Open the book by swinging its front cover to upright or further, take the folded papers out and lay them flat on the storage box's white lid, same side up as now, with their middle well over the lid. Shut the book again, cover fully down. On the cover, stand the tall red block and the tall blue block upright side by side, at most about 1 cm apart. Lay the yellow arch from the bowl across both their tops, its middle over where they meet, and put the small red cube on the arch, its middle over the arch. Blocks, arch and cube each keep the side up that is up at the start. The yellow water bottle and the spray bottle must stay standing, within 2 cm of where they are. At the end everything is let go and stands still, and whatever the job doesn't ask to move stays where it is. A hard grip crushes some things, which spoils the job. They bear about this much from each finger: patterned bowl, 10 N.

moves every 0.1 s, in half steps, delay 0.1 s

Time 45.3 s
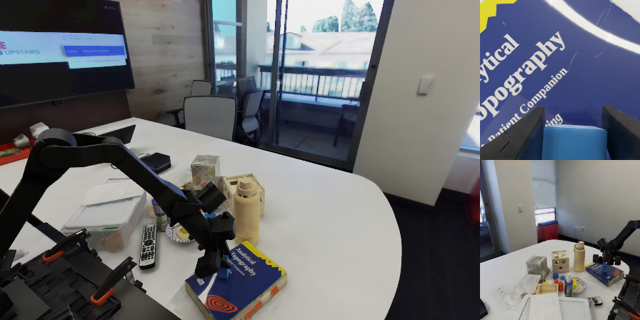C525 R492634368554584497493501400027

R499510498
R500510500
R498512501
R500500500
R500500500
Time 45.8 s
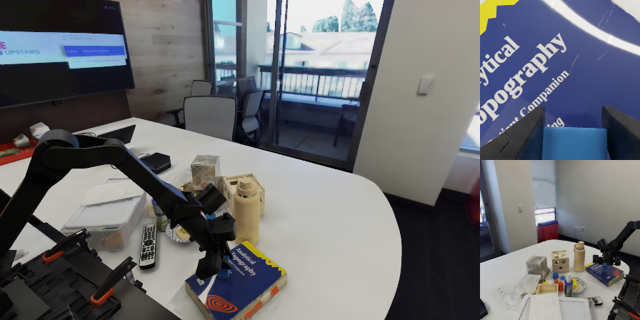C525 R492635368555583497492502400027

hold
hold
hold
R499502498500500500524
R499502498500500500524
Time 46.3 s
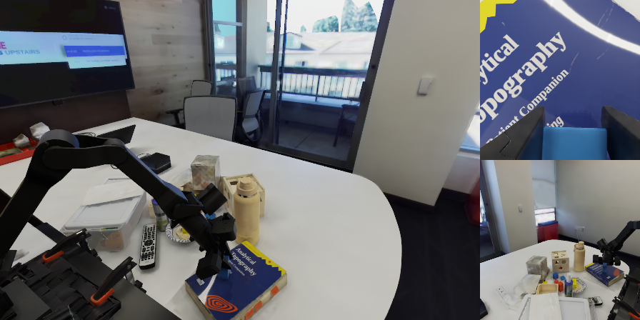C525 R492635368555584497492501400031

R497502499500500500515
R501496502
R495478498
R488462495
R481450494
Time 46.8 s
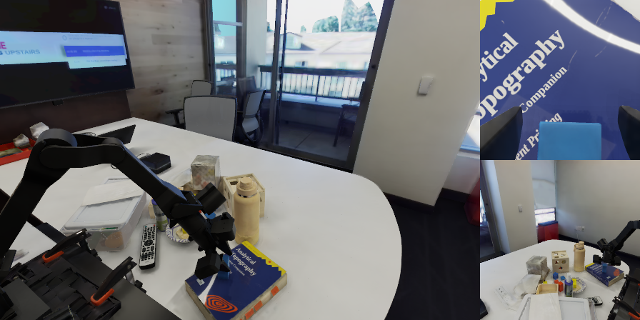C525 R491633367554584497493501400051

R478444493
R464442514508500507500
R452444534515500515500
R437458574525500526500
R427470601533502533500
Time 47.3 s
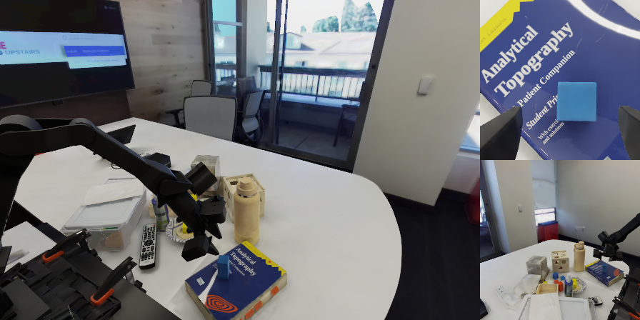C525 R483620372548587503492507401051

R422488619534504539500
R426498622532506540500
R431508622528508542500
R431512622525508543500
R431518622521508545500
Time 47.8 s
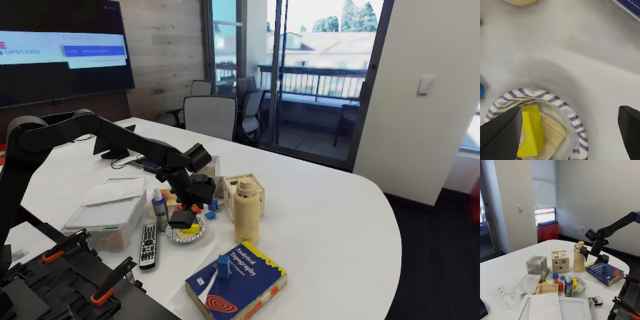C525 R464618404515595527478530407051

R431522622517510545500
R434530620512512545500
R436536619510510545500
R445540606508508537500
R452544590507506530500
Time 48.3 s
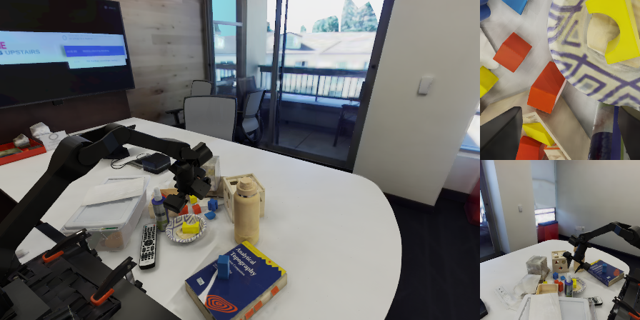C525 R449625431485592537460528413051

R468540560504502516500
R480534535502500508500
R492518515
R500506504
hold
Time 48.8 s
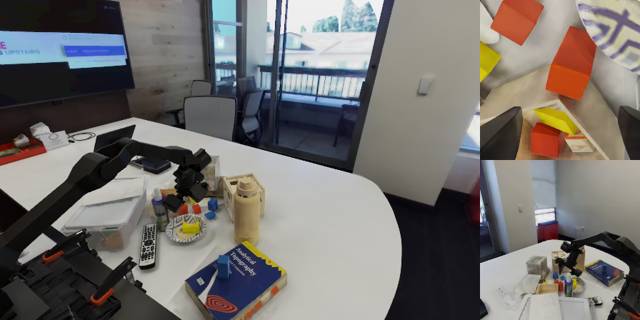C525 R443633442476589539456525414051

hold
R498514505
R496528509
R495538512
R492542515
R494538514
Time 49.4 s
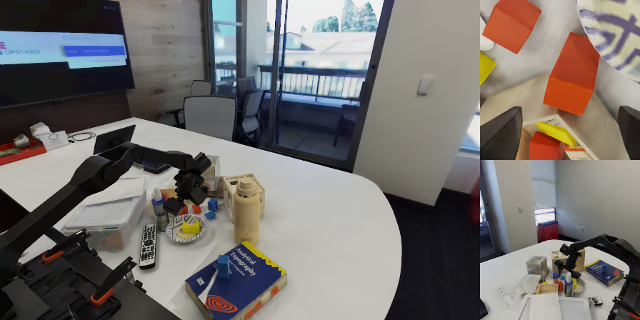C525 R442639444476589539456526414051

R495534512
R494528510
R496526509
R498516505500500500460
R499506503500500500460
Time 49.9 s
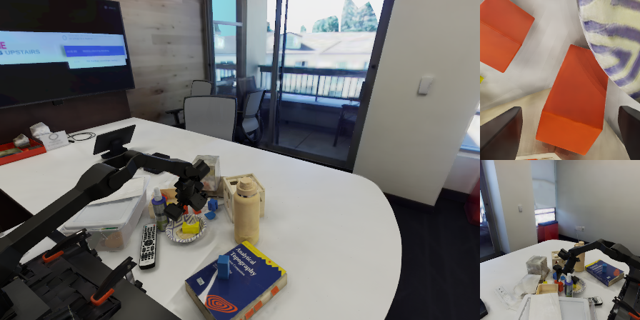C525 R441647446476589539456526414044

R501500502502500499463
R500502500500500500473
R499502498500500500473
R500502500500500500473
hold
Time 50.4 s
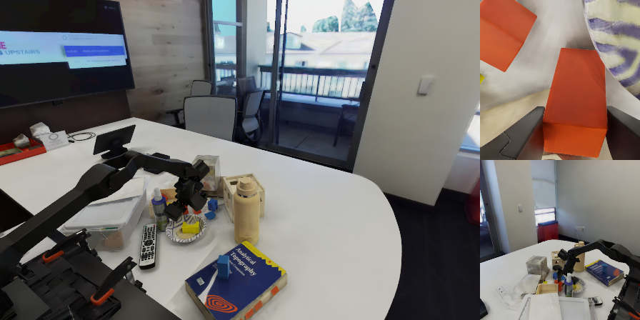C525 R441647447476589540456526414027

R503478496
R505456493
R513428477495508503490
R518410466491514505490
R527422430486526507490
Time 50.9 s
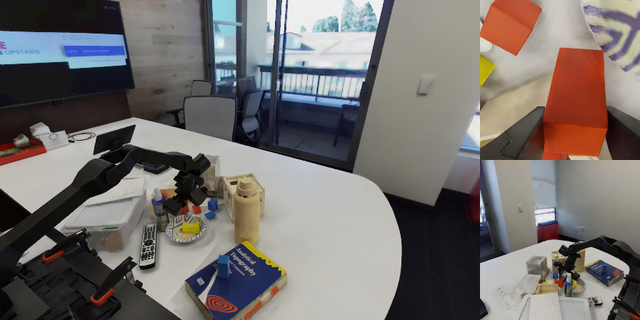C525 R442637444476589538453523415027

R531438400486536507490
R536456382488542506490
R539464380491542505490
R539472380493542504490
R540476378493542504490
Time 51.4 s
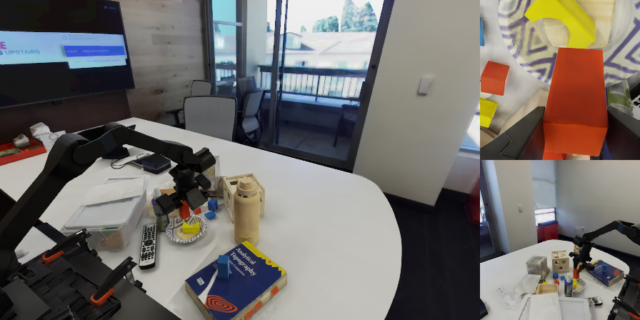C525 R450624418483592534427511433026

R542480377495544503490
R543484379496544500490
R544490378496546500490
R547492378496548502490
R552496378498548501490
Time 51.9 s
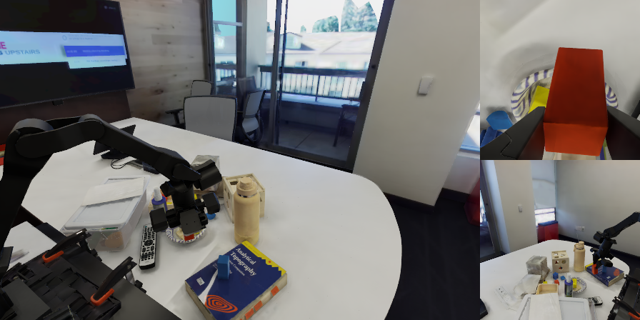C525 R461620387494594534407507465026

R555500381499548498490
R561512387500548496490
R570522391501548493490
R576540424503534489490
R579556457504522487490
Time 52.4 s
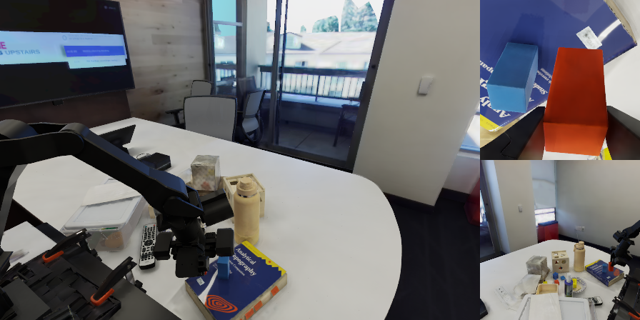C525 R476623359511594533401510506026

R559550492503508489490
R540534511503500492490
R518516513
R507504505
hold
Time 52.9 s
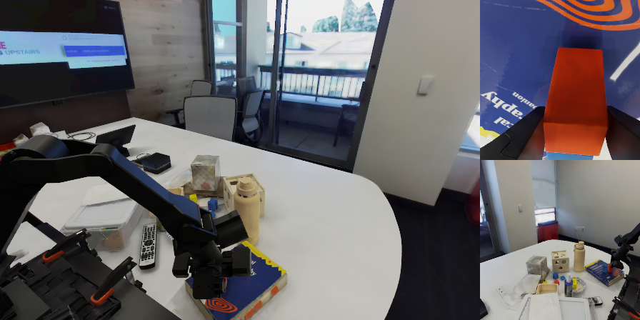C525 R486632357519592533402516511026

hold
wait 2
R500500504501500502506
R500502509
R503502510499502503500
R500504509
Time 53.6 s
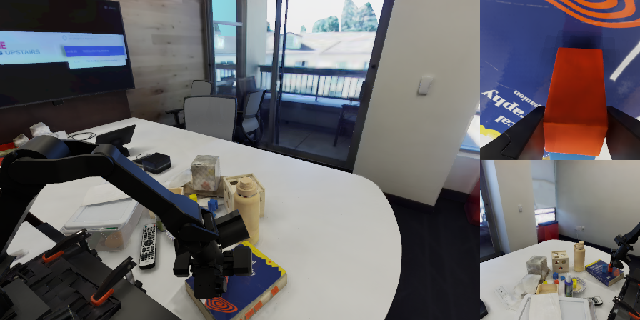C525 R487632358518592534402515511027

R501502506
R499506503501500502500
R501508502
R501508502
R501506502
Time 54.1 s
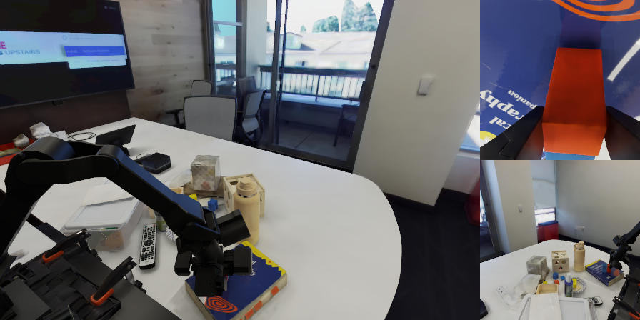C525 R486634359517593533402514511028

R500508500
R500508500
R500500500
R500500500
hold
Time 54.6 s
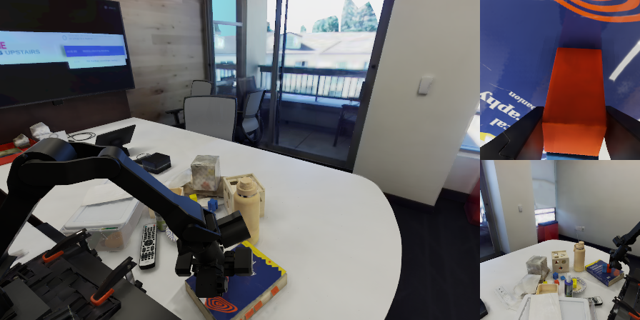C525 R487634359517592534402514512028

hold
R497502499500500500524
R500500500500500500524
R500500500500500500515
R500496500
R495480494
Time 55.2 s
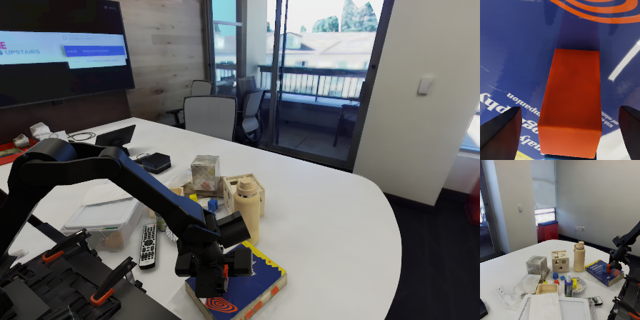C525 R487635359517593534402514511052

R488464490
R485448488
R483442489
R470440511495482498500
R457442538488464495500
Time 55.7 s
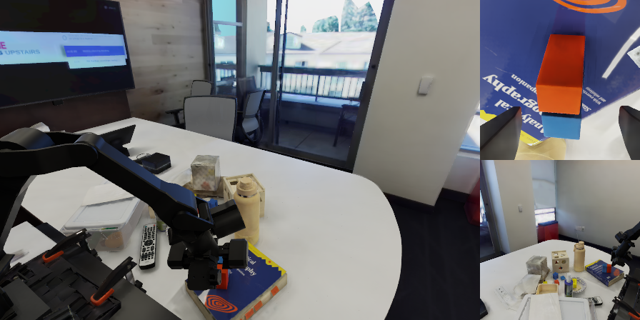C525 R483624357517593533402514511052

R445460581482438491495
R439480608479424491495
R437498625479416491500
R440510628479414491500
R444522626479414491496
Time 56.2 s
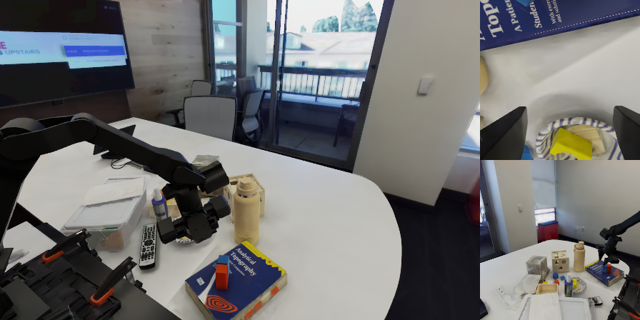C525 R469618381505596526414518452046

R448528624479416491500
R449538623479418491495
R451544622479418491500
R458554605480424492500
R465558588481430494500
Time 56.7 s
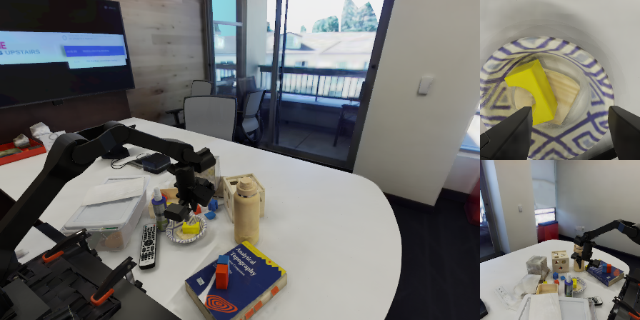C525 R456627412499599510471509405041

R480552553485452497500
R490542528488468499500
R498522510496486500500
R501506502
hold
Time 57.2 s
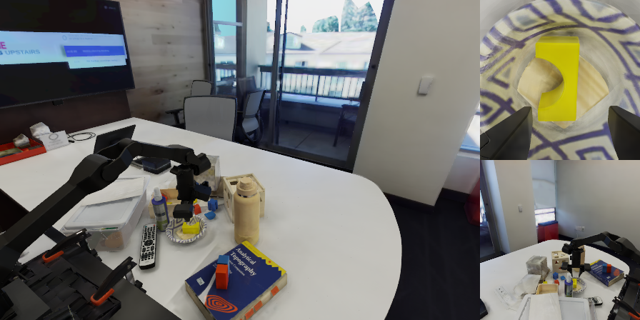C525 R452638421499600500503500400041

hold
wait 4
R500514500
R502528499
R502542499500502500495
R500546500500502500495
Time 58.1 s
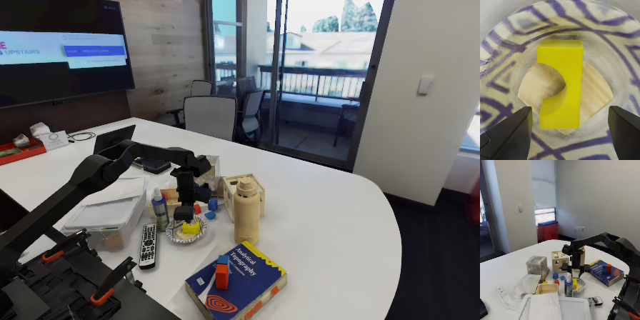C525 R452641422499600501503501400039

R500544500
R500538500
R500532500
R501528502
R500518500500500500465
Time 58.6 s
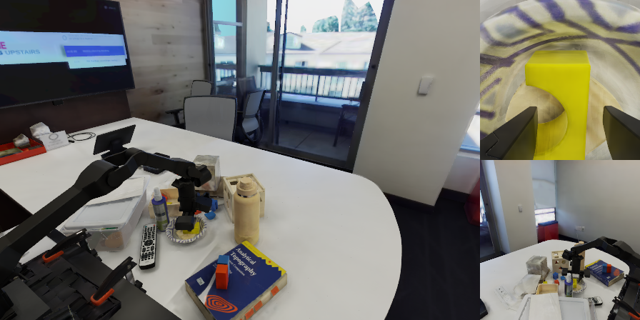C525 R452651421499600500502500400035

R500508500500500500465
R500502500500500500479
R500502500498500501490
R500502500500500500490
R500502500500500500490
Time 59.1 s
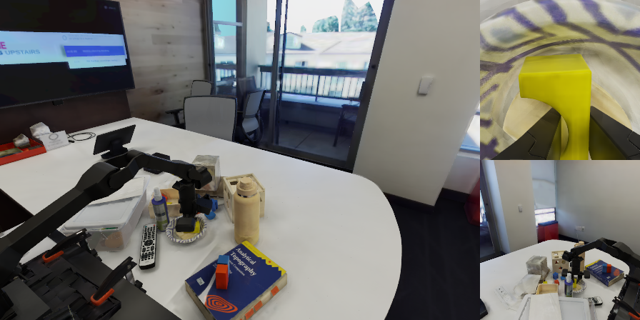C525 R452652422499600500502500400010

hold
hold
hold
hold
R496482497
R494462497
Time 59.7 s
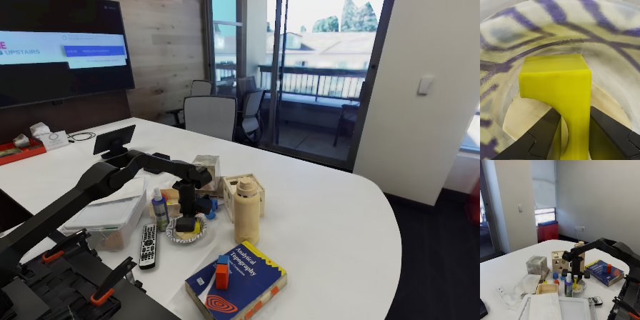C525 R452652421499600500502500400010

R491434491500508500490
R491414487500516500490
R509412457498542501490
R527420432497564504490
R546434411497576504490
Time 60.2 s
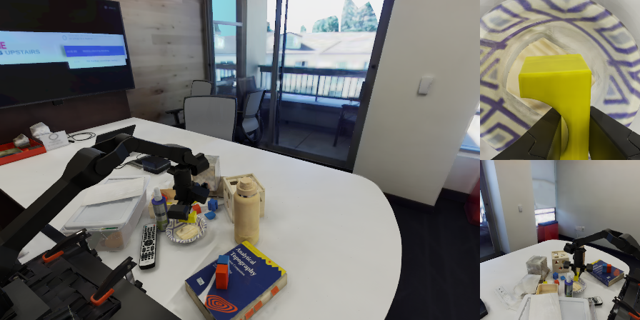C525 R452634416498600500483499402010

R550444406497576504490
R553454402495576503490
R557460402495576503490
R561468401495578503490
R561472401496578505490
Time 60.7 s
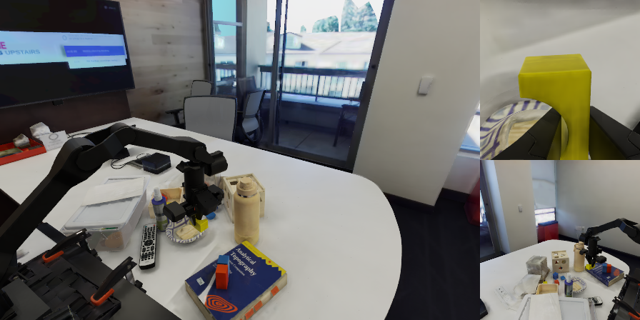C525 R466622392495600497425494434010

R561482401496578505490
R563486400495578503490
R558504409495574503490
R553518420493568504490
R533528451496546505490
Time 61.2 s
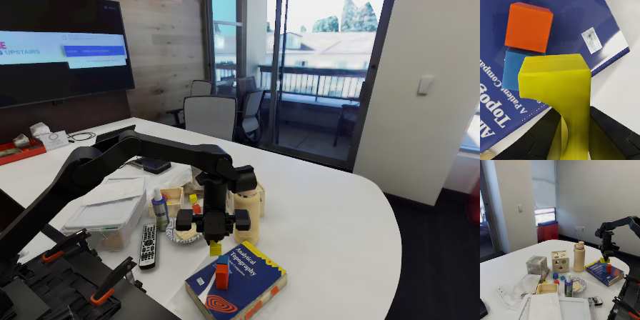C525 R483620366489599497401489501010

R516530474496526502490
R505520493498508501490
R503506496
hold
hold
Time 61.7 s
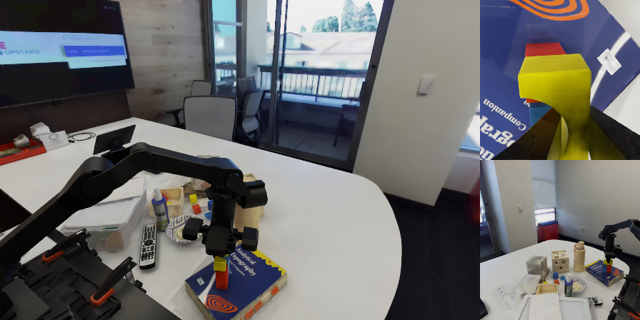C525 R485624363488599496402488513010

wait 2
R501502502500500500505
R500506504
R500508504
R499508503
R500510504501502502500
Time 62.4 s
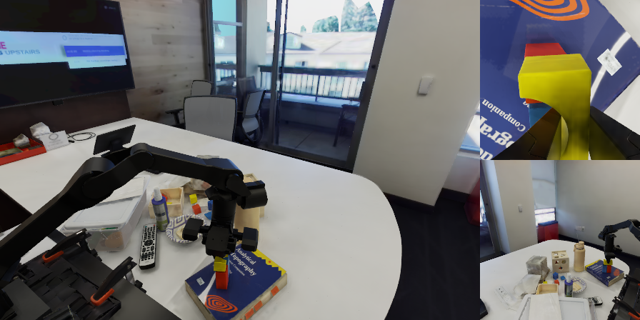C525 R484625363487599496402488512010

R500510504
R500508504
R499508503
R501508502
R498510501
